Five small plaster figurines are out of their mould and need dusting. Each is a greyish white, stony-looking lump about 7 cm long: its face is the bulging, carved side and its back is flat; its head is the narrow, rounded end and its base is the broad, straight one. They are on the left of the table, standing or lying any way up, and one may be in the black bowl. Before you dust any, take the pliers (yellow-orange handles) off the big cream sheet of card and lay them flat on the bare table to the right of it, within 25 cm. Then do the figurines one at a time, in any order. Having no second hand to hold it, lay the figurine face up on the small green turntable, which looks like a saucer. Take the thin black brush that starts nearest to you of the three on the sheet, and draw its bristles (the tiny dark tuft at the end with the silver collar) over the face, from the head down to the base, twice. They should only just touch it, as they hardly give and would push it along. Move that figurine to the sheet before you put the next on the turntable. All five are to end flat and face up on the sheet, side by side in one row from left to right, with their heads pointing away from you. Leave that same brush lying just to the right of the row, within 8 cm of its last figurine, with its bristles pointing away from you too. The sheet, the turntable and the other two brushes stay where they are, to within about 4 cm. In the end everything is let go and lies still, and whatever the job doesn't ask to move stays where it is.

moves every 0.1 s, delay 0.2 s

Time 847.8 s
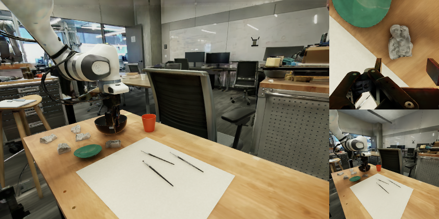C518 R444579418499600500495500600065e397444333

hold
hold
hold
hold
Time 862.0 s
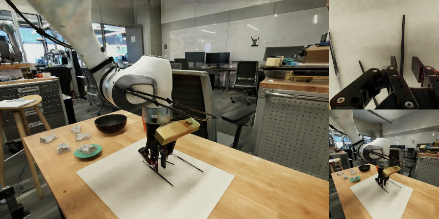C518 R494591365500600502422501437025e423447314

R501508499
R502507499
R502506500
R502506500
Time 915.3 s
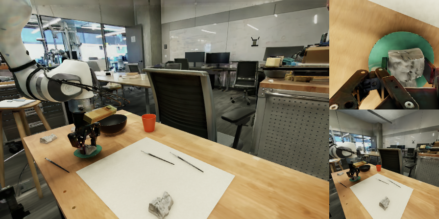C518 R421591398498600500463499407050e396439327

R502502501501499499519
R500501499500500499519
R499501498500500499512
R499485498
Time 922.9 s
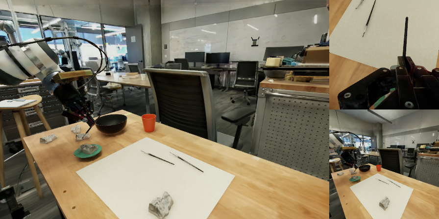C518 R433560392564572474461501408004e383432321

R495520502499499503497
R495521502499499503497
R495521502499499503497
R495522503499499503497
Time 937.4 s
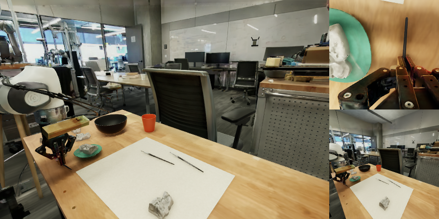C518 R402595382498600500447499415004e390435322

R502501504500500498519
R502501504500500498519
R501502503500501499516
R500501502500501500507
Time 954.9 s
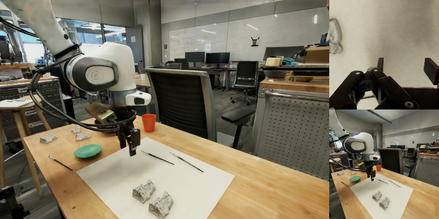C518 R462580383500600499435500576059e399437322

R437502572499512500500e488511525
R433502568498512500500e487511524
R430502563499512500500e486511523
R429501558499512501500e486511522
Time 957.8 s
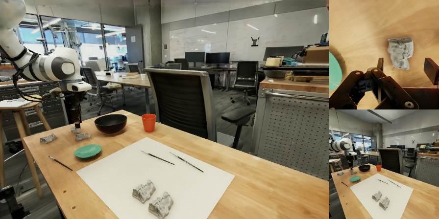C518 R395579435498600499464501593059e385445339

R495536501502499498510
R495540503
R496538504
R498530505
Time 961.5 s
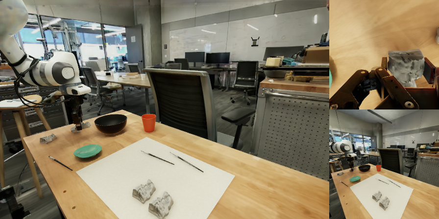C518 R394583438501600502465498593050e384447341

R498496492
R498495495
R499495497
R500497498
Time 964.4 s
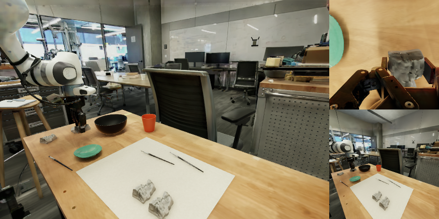C518 R399584429499600497426501568050e386445339

R515496483503471499490e501490488
R515496483503470499490e500490487
R515496482503469499490e500490487
R516496482503468499490e500490487
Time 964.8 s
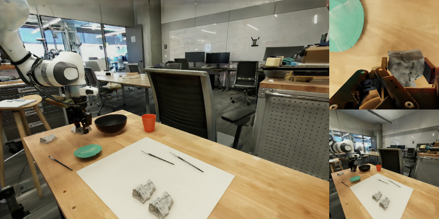C518 R403584425499600497411500547050e387444337

R516496482503468500490e500490487
R516496481503468500490e501490487
R516496481503468499490e501490486
R515496481503467499490e500490486
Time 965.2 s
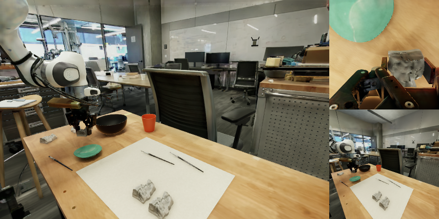C518 R407584420499600497401499512050e388442335

R515495481503467499490e500490486
R514495481503468499490e499490486
R514495482503468499490e499490486
R514495482503469499490e499491486
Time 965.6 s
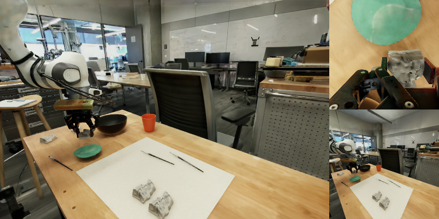C518 R411585414499600497402498478050e389440332

R513495483503469499490e499491487
R513495483503470499490e499491487
R513495484503471499490e499491487
R512495484504472499490e499491487
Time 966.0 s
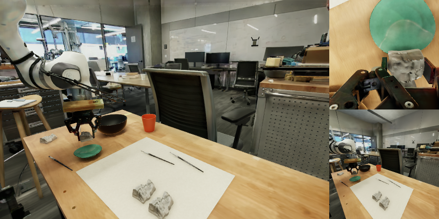C518 R415585409499600497414497449050e389439330

R511495485504474499490e499492487
R511495485504475499490e499492487
R510495486503477499490e499492488
R509494488503478499490e498493489
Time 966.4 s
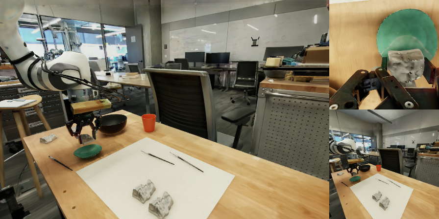C518 R418585404499600497432497427050e390438328

R509494490503480499490e498493489
R508494491504482499490e498494490
R507495492504484499490e498494490
R507495493504487499490e498494491
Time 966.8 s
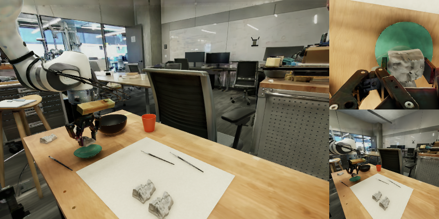C518 R420585400498600497449496414050e390437326

R506495494503489498490e498495492
R506495496503491498490e498495492
R505495498503494498490e498496493
R504495499503496498490e498496494
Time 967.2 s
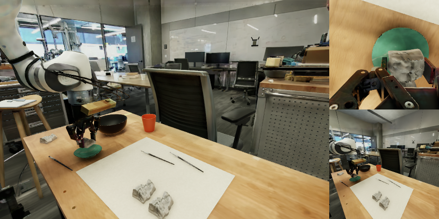C518 R421585398498600497459496409050e390436325

R504495500503498498490
R504495500503499498490
R504495500503499498490
R504495500503499498490
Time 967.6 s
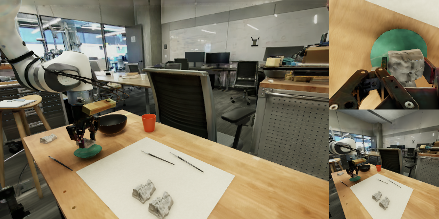C518 R421585398498600497462497408050e390436325

R503496499
R502498499
hold
hold
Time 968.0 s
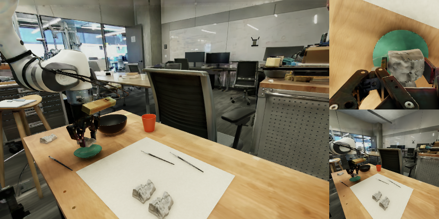C518 R422583398500600500462500407050e390435324

hold
hold
hold
hold
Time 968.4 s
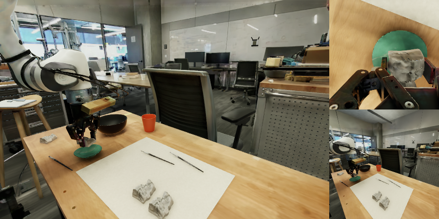C518 R422583398500600500463500407050e390435324

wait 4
R500511502500500501490
R500522502501499502490
R500525502
R499526502
R498521503
R497514505
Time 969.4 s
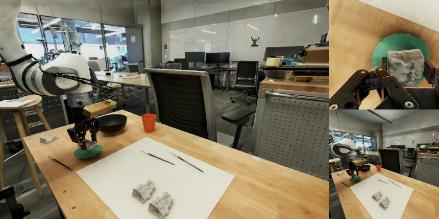C518 R423588397500600500463500407050e391437326

R497508506
R497505507
R497503507
R497503506
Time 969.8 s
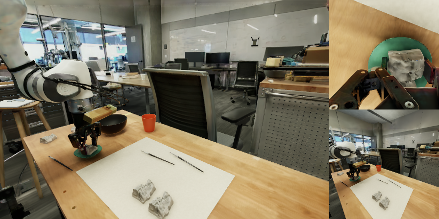C518 R423591396500600500464500407050e392438328

R497503506
R497503506
R498503505501500501519
R499502504500500501519
R500502502500500500519
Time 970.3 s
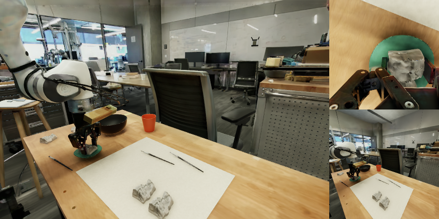C518 R422592398499600501464501407050e392439329

R500501501500500500512
R500485499
R500470498
R500455497
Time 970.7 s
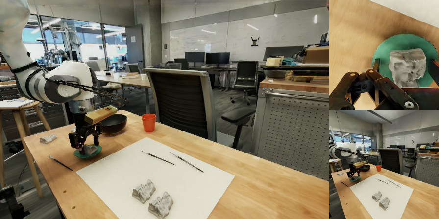C518 R422592399499600501464501407069e392439328

R499444494
R488453485498503501500
R478466476498505501500
R468488466497508500500
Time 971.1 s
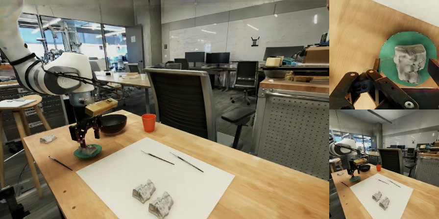C518 R423582401499600503463503407069e390435324

R461506460497510500500
R458516459497511500460
R460519462498511499460
R463518465499511498460
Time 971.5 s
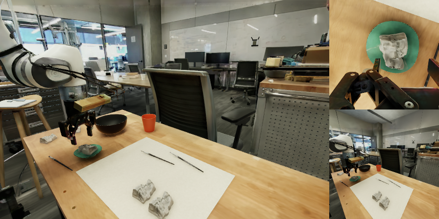C518 R416580395498600501459500409067e387432319

R468514469500510498469
R473511474500509498478
R483511481500507498488
R490511488500505498500
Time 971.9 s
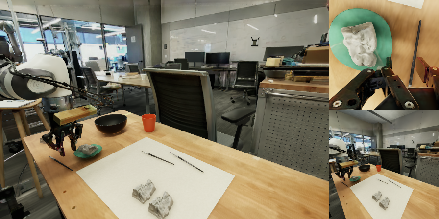C518 R405588386498600500450499413028e385432320

R495512493500503498500
R497509495500502498500
R498509496
R498509496
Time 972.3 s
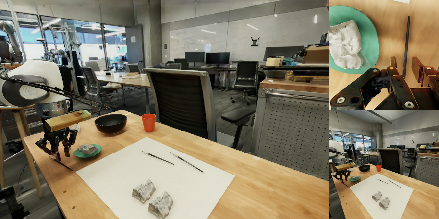C518 R403591384498600500448499415025e385433321

R498508497
R498508497
R499508498
R499506498
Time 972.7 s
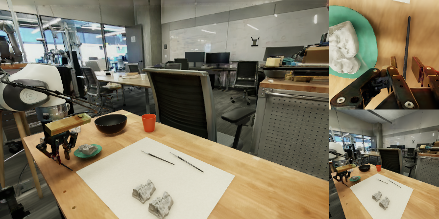C518 R402594383498600500448499415025e386434323

R499505499
R499503499
R499502500
hold
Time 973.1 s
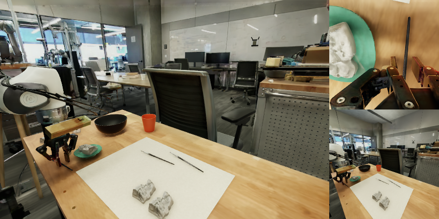C518 R402596383498600500448499415025e386435325

hold
hold
hold
hold
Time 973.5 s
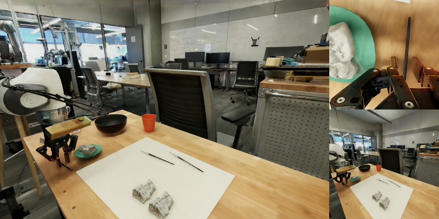C518 R402596383498600500448499415025e386435325

hold
hold
hold
hold
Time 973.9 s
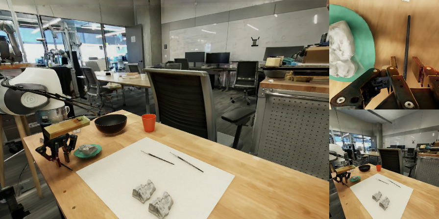C518 R402596383500600500447500415025e386435326

hold
hold
hold
R500499499500500500476
R500499499500500500476
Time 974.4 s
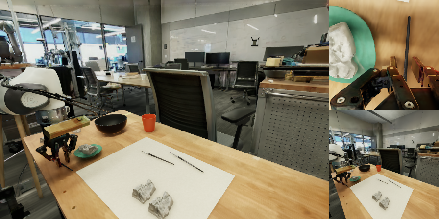C518 R402596383500600500447500415025e386435326

R500499499500500500479
R500499499500500500489
hold
hold
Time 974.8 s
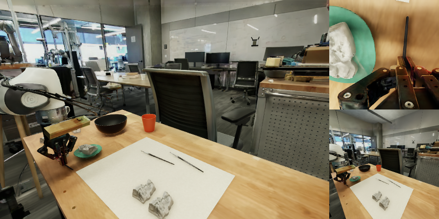C518 R402596383500600500447500415004e385435325

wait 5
R500484499
R500469499
R501456499
R502447497498500499497
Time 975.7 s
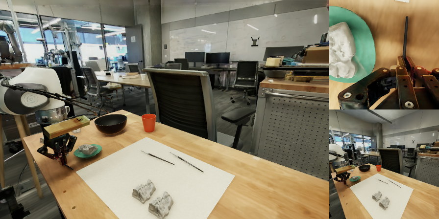C518 R402595384500600501447501415004e385434323

R508445498496498494497
R515446499494497489497
R523453502491496483497
R528459506489496480497
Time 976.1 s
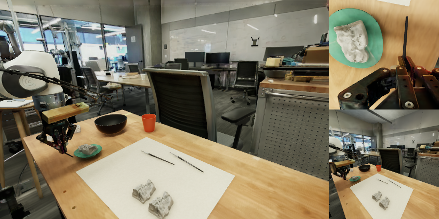C518 R404582385504600500448502414004e382430314

R532464510488496477497
R535468513488496477497
R536469515487497476497
R536469516486497476497
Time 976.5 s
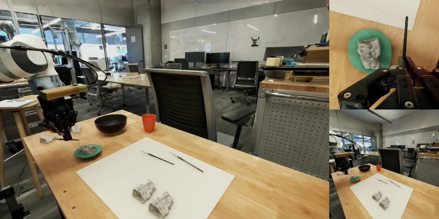C518 R414569385527596491455504411004e379427307

R536471518486497476497
R534473519485497476497
R530491518486497479497
R524506517488498483497
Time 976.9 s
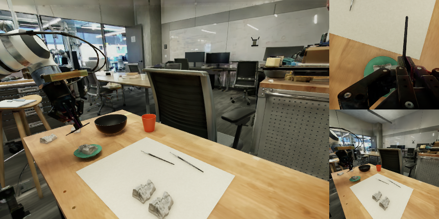C518 R425558388550585482460504408004e379428310

R516514513491499488497
R509520509493501493497
R504520507495501496497
R502515506497501498497
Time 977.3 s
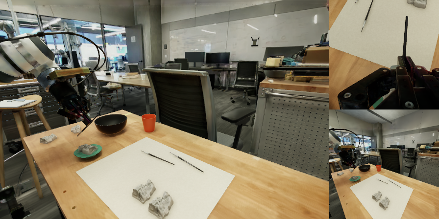C518 R431560390562575477463502407004e379430317

R501513505497501498497
R500511506
R500511506
R500511506
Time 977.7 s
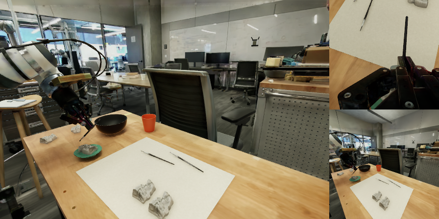C518 R431563390562574476463501407004e380432321

R500512506
R500512506
R499512506
R499510506
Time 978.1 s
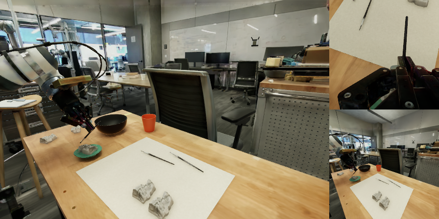C518 R431565390563574475463500407004e380433322

R499508506
R499507507
R499506507
R499505506
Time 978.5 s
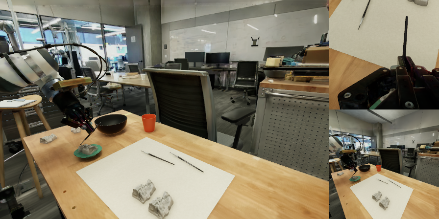C518 R431566390563573475463500407004e380434324

R500504504
R500503502
hold
hold
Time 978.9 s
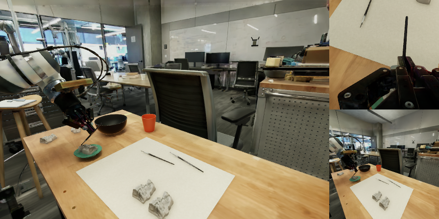C518 R431568392563573475463500407004e381435326

R499498498
R499498497
R499498497
R499498497
R499498497
R499498497
R500498497
R500498498
R500498498
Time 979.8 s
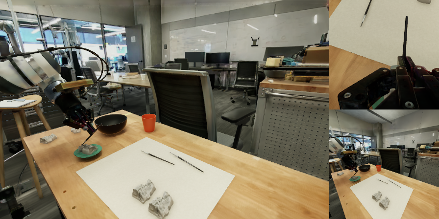C518 R431568392563573474463500407004e381435326

R500498498
R499498498
R499499498
hold
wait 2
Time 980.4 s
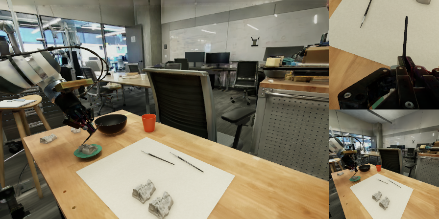C518 R431568392563573474462500407004e381435326

hold
hold
hold
hold
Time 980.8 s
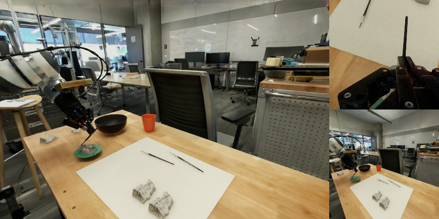C518 R431568392563573474462499407004e381435326

hold
R500498502500499499497
R500497504499497498497
R502498502500498498497
R505498500500500499497
R509498499
R512497498500500498497
R514498496500501498497
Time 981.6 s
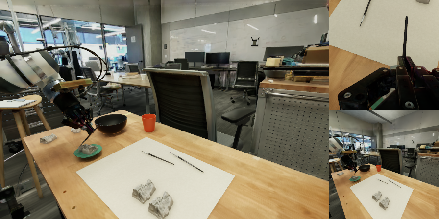C518 R431568392563573474462500407004e381435326

R515499495500502498497
R515499495
R514500495500502499497
R513500496500503499497
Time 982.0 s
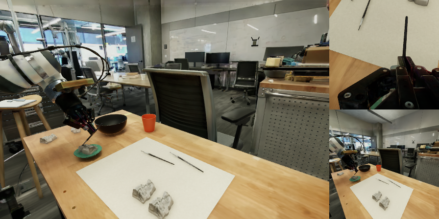C518 R433567390563573473460500408004e381435325

R512500496
R511501497501503500497
R510501497
R510501497501503500497
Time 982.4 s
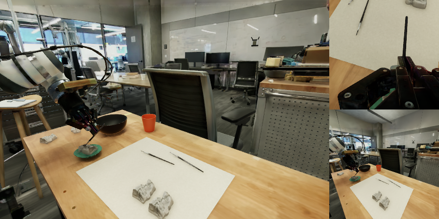C518 R436567389562573471458500409004e382435325

R509501497501503500497
R509501497501503500497
R509502498502503500497
R510502497502504501497
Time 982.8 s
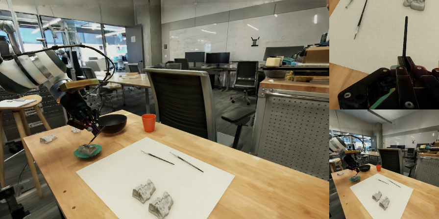C518 R438567387561573470456500410004e383435325

R511502497502504501497
R512502496502504501497
R513502497502503500497
R512501498501502499497
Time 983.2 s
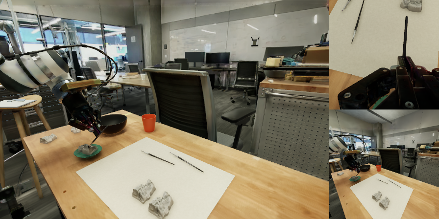C518 R440567386560573468453500412004e383435325

R511499500500500498497
R508489502
R507480503
R496481508500496499497
